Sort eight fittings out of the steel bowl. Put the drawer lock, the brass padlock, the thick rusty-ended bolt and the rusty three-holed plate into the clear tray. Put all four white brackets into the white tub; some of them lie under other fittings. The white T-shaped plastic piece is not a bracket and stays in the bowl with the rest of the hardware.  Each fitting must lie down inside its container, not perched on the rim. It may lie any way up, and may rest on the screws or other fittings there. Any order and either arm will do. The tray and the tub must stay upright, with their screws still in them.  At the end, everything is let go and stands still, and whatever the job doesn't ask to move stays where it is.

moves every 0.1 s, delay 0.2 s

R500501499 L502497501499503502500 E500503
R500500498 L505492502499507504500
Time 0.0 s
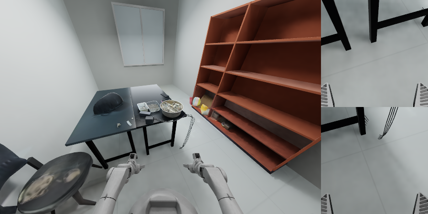C533 R569716351503587550600498499119e554609234 L451717350501587549600499500119e439609234 E500533

R501500494 L509482504498515508500
R502500492 L511475505497521511500
R502501488 L511470508497525514500
R503501487 L509467509497527515500
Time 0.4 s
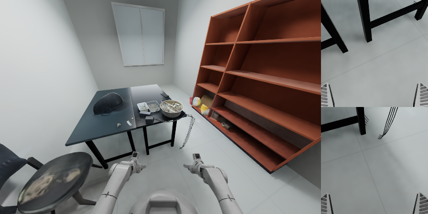C533 R569716350503587550600498499119e554609232 L456713350502589546599506485119e435608238 E500533

R504501483 L508465511497527515500
R505501480 L506464513497527515500
R505501477 L506463514497528515500
R505501475 L503462517498528515500
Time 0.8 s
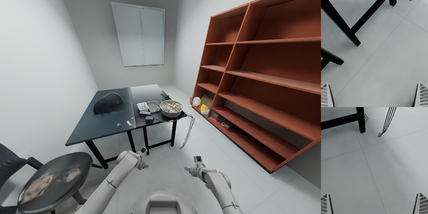C533 R570716344503587550600497499119e555608226 L466700351503592540580522444119e423604253 E500533

R505501473 L515462510496531514500e496486543
R505501472 L519458509495534514500e485472559
R505501472 L514453513495536515500e477458568
R505501472 L505452520497534515500e476450568
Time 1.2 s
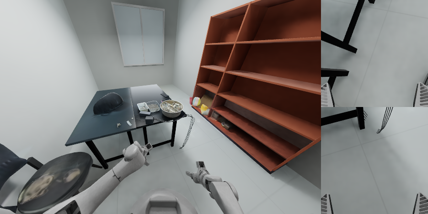C533 R571716335503587550600497499119e555606219 L469690353502593536556529422119e419599267 E500533

R505501472 L500453526499530512500
R506501472 L503455524499529510500
R506501472 L506458520498530509500
R506501472 L505456522498529509500
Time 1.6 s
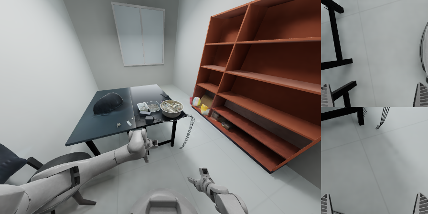C533 R573716325503587550600498499119e556603210 L475676355501596528509527404119e412582290 E500533

R505500472 L505454523498529508500e493432539
R505500473 L505453523498530507500
R505501473 L505453524499530506500
R505501472 L504458517497530506500
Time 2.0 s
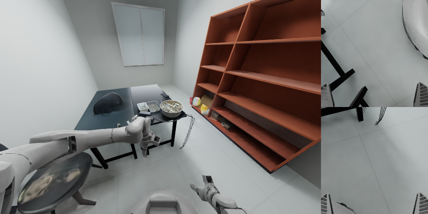C533 R574716315503587550600498499119e556599202 L479662358500598520466519408119e409559306 E500533

R505500472 L503458516496531506500e504441516
R506500473 L503457517496531505500e508442514
R505500476 L505455520497531504500
R504500478 L505456518497531503500
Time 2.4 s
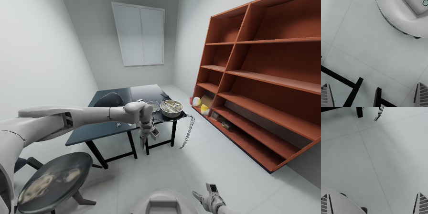C533 R576716304503587550600498499119e557594194 L480646362500599512425508434119e410535313 E500533

R504500481 L503459513496531503500
R504500483 L502459513495531502500e523456509
R503500487 L502461513495530502500
R503500489 L503460514497528501500
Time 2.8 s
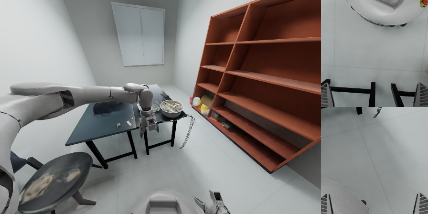C533 R577716296503587550600498499119e557590189 L481631366500600504404501471119e416520316 E500533

R502500493 L502473508497520500500
R502500495 L501483505498513500500
R502500497 L500493502499506501500e513486502
R502500498 L501497500e508489500
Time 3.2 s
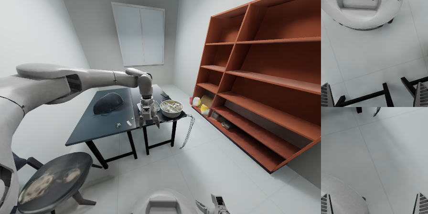C533 R578716294503587550600498499119e557588188 L482620370500600501400500498119e423511319 E500533

L503496502
L502498500
hold
hold
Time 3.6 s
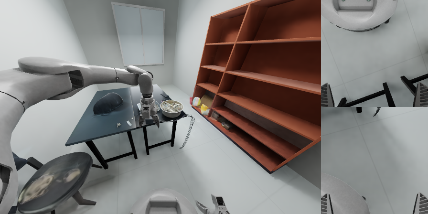C533 R578716293503587550600498499119e557588188 L482619370499600500400499502119e426508320 E500533

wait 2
B505498500
B510497499
B514496499
B518494499
B520494499
B521493499
B522493499
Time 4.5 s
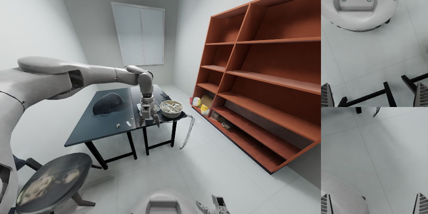C533 R581714290502587550600498500119e562587184 L484618366499600500400499500119e429507314 E500533

B522493498
B522493498
B522493498
B522493498
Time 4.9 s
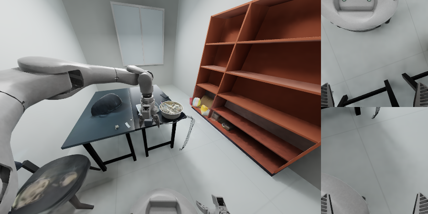C533 R575717286503587550600498498119e553589181 L480620364499600500400499502119e423509313 E500533

B521493499
B521493498
B521493498
B521493498
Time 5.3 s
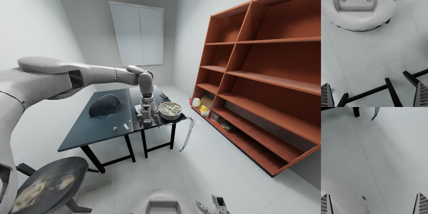C533 R578717290502587550600498499119e557589184 L481620367499600500400499501119e425509315 E500533

B522493498
B522493499
B522492499
B522492498
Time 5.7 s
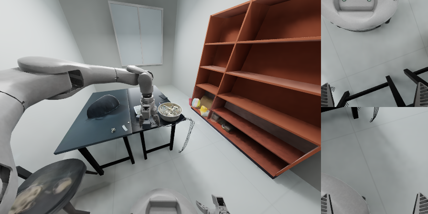C532 R578713291501587550600498501119e560585185 L480616366499600500400499499119e425505313 E500533

B522492498
B521493498
B521493498
B521493498
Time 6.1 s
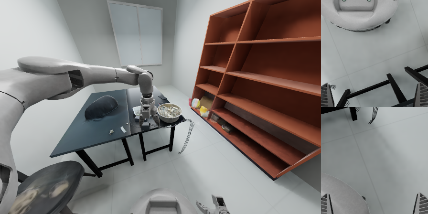C533 R576713295502587550600498499119e556585189 L480616372499600500400499501119e424505320 E500533

B521493499
B522493499
B522493499
B522493498
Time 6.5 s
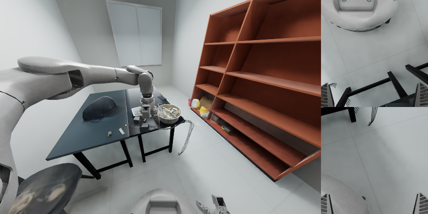C533 R577715291503587550600498499119e556588185 L482619368499600500400499502119e425507317 E500533

B522493498
B522493498
B522493498
B521493498
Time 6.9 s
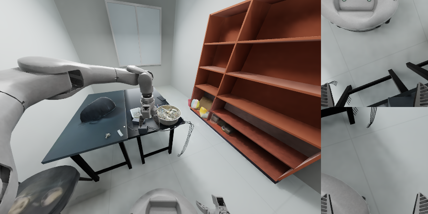C533 R577716291503587550600498498119e555588185 L481620368499600500400499502119e425508317 E500533

B521493499
B521493499
B521493498
B522493498
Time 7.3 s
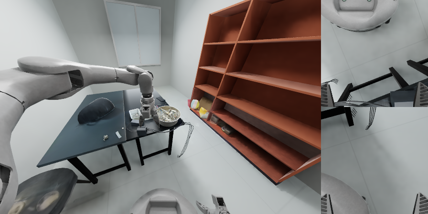C533 R578717291502587550600498499119e557590185 L482621367499600500400499501119e425509316 E500533

B522493498
B522492498
B522492499
B522492499
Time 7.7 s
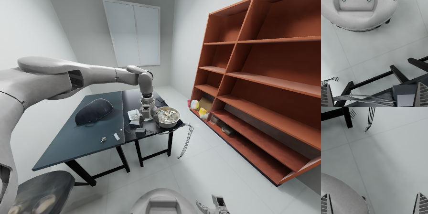C533 R575713288502587550600498499119e555585182 L479616365499600500400499501119e423505313 E500533

B522493498
B522493498
B521493498
B521493498
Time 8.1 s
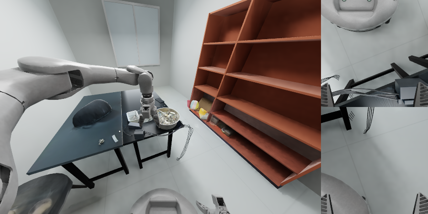C533 R579714292503587550600498499119e558587186 L483618369499600500400499501119e426507318 E500533

B521493498
B521493499
B522493499
B522493498
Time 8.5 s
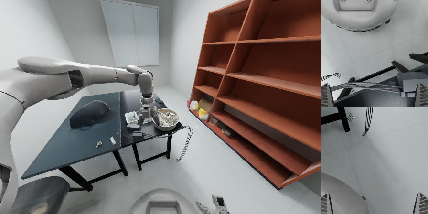C534 R573718288503587550600498498119e552590182 L478622365499600500400499502119e421510314 E500533

B522493498
B522493498
B522493498
B521493498
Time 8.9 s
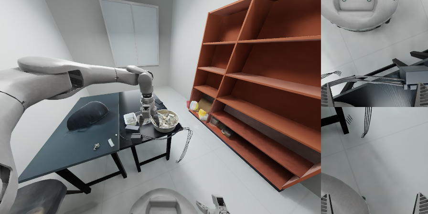C533 R577716291502587550600498499119e556588185 L480619368499600500400499501119e424508316 E500533

B521493499
B521493499
B521493499
B522493498
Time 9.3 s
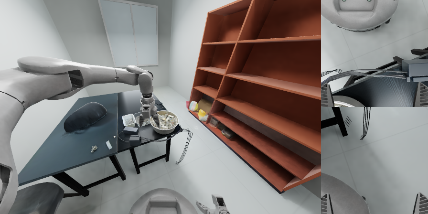C533 R577716290502587550600498500119e557589184 L480620366499600500400499500119e424509314 E500533

B522493498
B522493498
B522493498
B522493498
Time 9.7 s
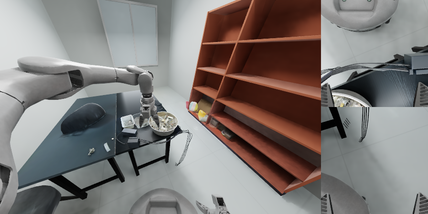C533 R577716290503587550600498499119e556589184 L481620367499600500400499501119e424509315 E500533

B522493499
B521493499
B521492498
B521492498
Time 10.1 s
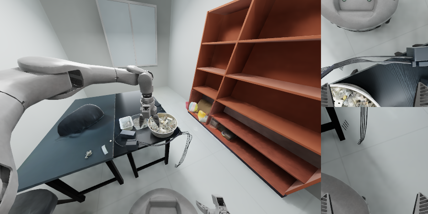C533 R577712290502587550600498499119e556584184 L481615366499600500400499501119e425504315 E500533

B521492498
B522493498
B522493499
B522493499
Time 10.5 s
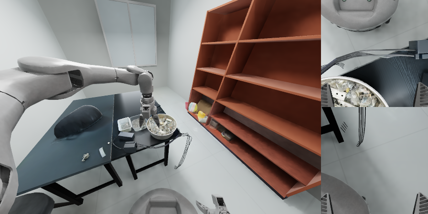C533 R576716290503587550600498497119e553589184 L481620368499600500400499503119e424509317 E500533

B522493498
B522493498
B522493498
B522493498
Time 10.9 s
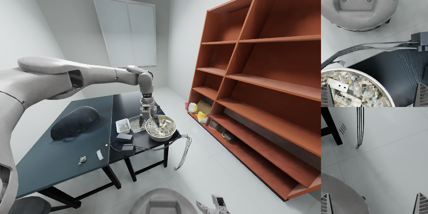C533 R578715291503587550600498499119e557587185 L482618368499600500400499502119e426507317 E500533

B521493498
B521493498
B521493499
B521493499
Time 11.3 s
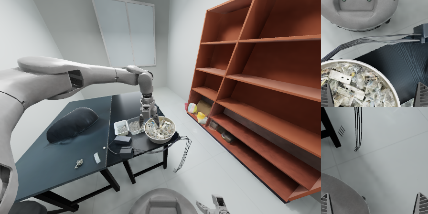C532 R580715293503587550600498499119e559587187 L485618370499600500400499501119e428507318 E500533

B522493499
B522493498
B522493498
B522493498
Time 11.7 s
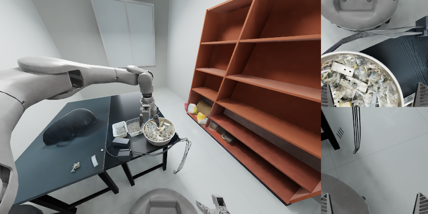C533 R578716290502587550600498500119e557588184 L481620366499600500400499501119e425508314 E500533

B522493498
B522493498
B521493499
B521493499
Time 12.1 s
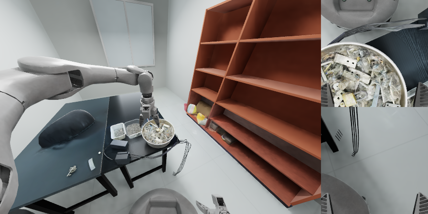C533 R578719291503587550600498499119e557591185 L482622367499600500400499501119e426511316 E500533

B521493498
B521493498
B522493498
B522493498
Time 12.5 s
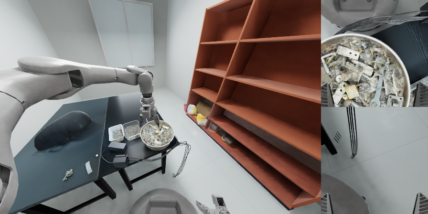C533 R576716289503587550600498498119e554589183 L481620366499600500400499502119e424509316 E500533

B522493498
B522493498
B522493499
B522493499
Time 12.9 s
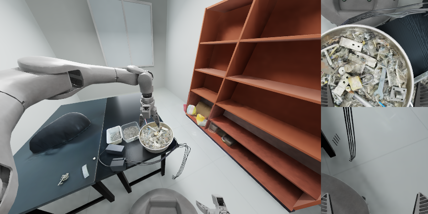C533 R581713290503587550600498499119e560585184 L485616367499600500400499502119e429505316 E500533

B522493498
B522493498
B521493498
B521493499
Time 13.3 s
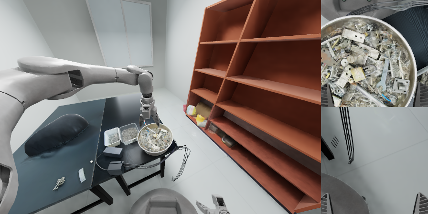C533 R578718289503587550600498499119e557590183 L482621366499600500400499502119e426510315 E500533

B521493499
B521493498
B522493498
B522493498
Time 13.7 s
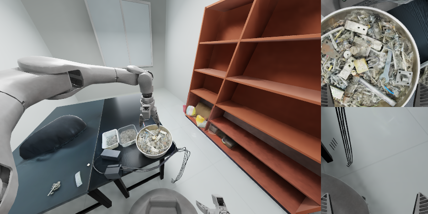C533 R579714293503587550600498499119e558587187 L483618370499600500400499501119e427507318 E500533

B522493498
B522493498
B522493499
B522493499
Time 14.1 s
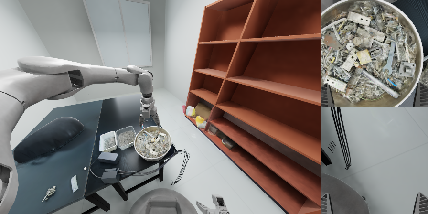C534 R578718292502587550600498499119e558591186 L482622368499600500400499501119e426511316 E500533

B522493498
B521492498
B521492498
B521493498
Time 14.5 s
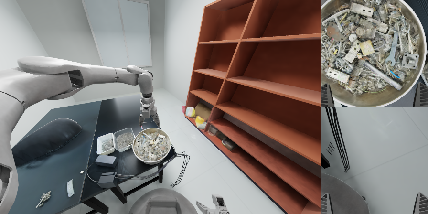C533 R576714291503587550600498498119e555586185 L481617368499600500400499502119e424506317 E500533

B522493499
B522493499
B522493499
B522493498
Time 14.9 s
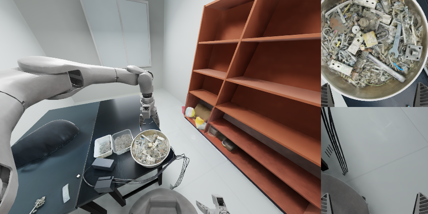C533 R579717294502587550600498500119e559589188 L482621370499600500400499500119e426509318 E500533

B522493498
B522493498
B522493498
B521493498
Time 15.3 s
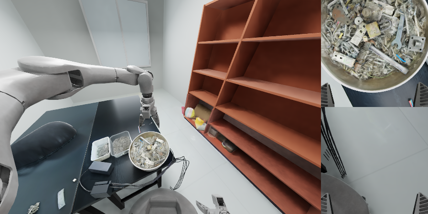C533 R580715291503587550600498498119e558587185 L484618368499600500400499502119e428507317 E500533

B517494499
B512496499
B507497500
hold
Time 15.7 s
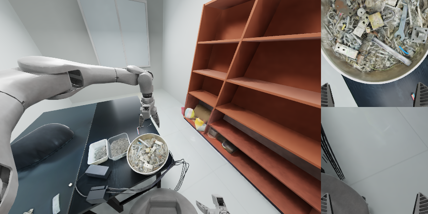C532 R575713290503587550600498498119e553585184 L480617368499600500400499503119e423505317 E500533

hold
hold
hold
L501506497500503500460
L502511493500507499460
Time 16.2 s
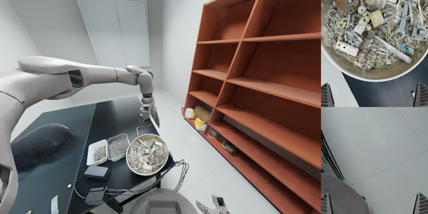C533 R576720287503587550600498498119e555593182 L481624365499600500400499502119e424513314 E500533

L504525482500515500460
L506536474500521500462e505502503
L509541468499523500469e508503504
L509536471500524500492
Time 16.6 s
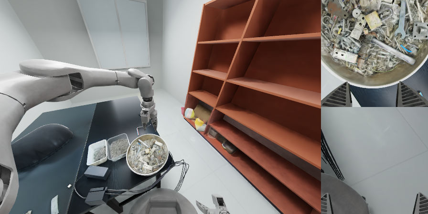C533 R576720287503587550600498498119e555593182 L482631360500600500401500516056e424515314 E500533

L507527478500518500500
L505520482499511500500
L503509492500505500500
L502504497
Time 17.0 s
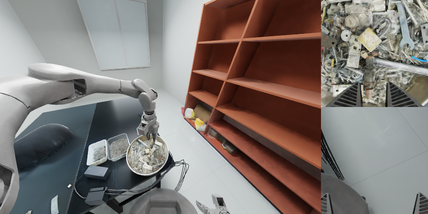C533 R576720287503587550600498498119e555593182 L485643351500600500409500542036e425518316 E500533

hold
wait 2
L501504502
L502507502
L501508500
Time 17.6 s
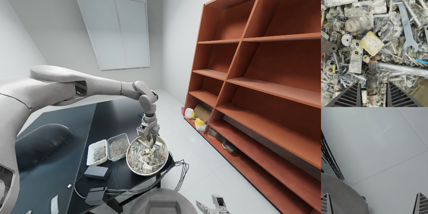C533 R576720287503587550600498498119e555593182 L485645350500600500411500545036e426519316 E500533

L501508500
L501508501
L501508501
L501508501
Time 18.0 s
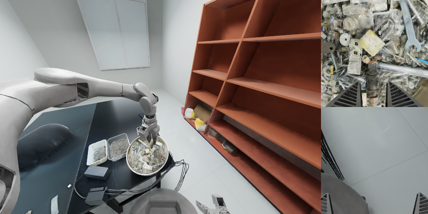C533 R576720287503587550600498498119e555593182 L486648349500600500411500545036e426521316 E500533

L501508501
L501507501
L501505501
L501503501
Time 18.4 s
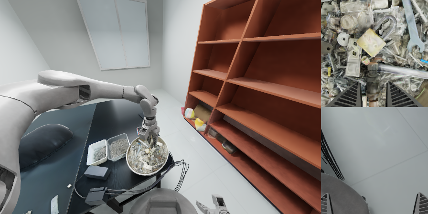C533 R576720287503587550600498498119e555593182 L486651349500600500411500546036e427522317 E500533

L501501501
hold
hold
hold
L500501501500501500464
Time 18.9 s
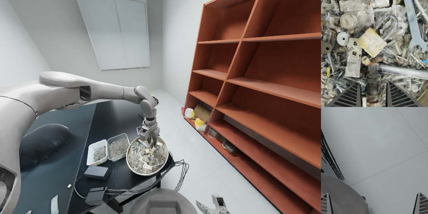C533 R576720287503587550600498498119e555593182 L486652349500600500411500545036e427523317 E500533

L500500501500501500464
L500500500499501500479
L500500499499500500480
L500500499500500500480
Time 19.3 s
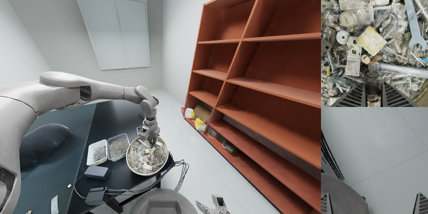C533 R576720287503587550600498498119e555593182 L486652350500600500411500546021e427523317 E500533

hold
hold
hold
hold
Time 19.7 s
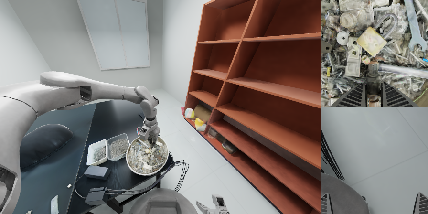C533 R576720287503587550600498498119e555593182 L486652350500600500411500546021e427523317 E500533

L499491500
L499482500
L485471501500496500490
L472465502500491500490
L449476504500485501490
